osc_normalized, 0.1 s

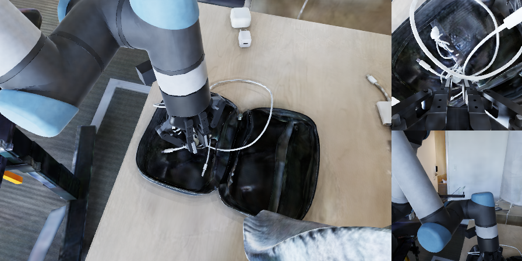R 499 -134 39, 12 -22 -97, 87 49 0, 16. Camera 483 -372 554, 2 45 -89, 100 -6 0

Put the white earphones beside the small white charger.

[0.007, -0.021, 0.010, -0.026, -0.007, 0.002, 1.00]
